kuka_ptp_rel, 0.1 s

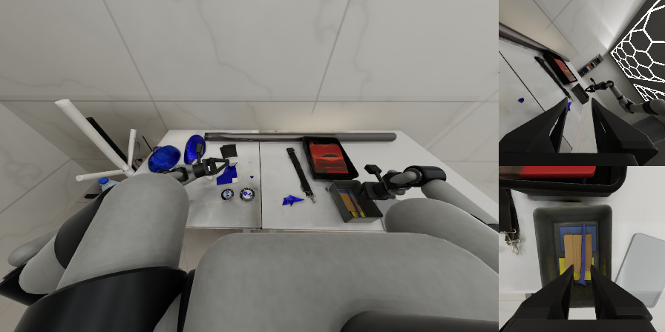R joints 22 65 29 -116 66 70 0, 406 -451 102, 33 0 -94, -3 -100 -1, 27. L joints 1 61 -10 -106 82 27 -58, 490 159 227, 34 -94 7, -62 -16 77, 39. Torso joints 626. Base. Camera 64 60 648, 69 0 -72, 0 -100 0

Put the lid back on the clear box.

R: PTP_REL {A1 3.25, A2 -1.06, A3 5.46, A4 -0.49, A5 1.10, A6 0.00, A7 -1.26}
R: GRIP(28.3)
L: GRIP(40.2)
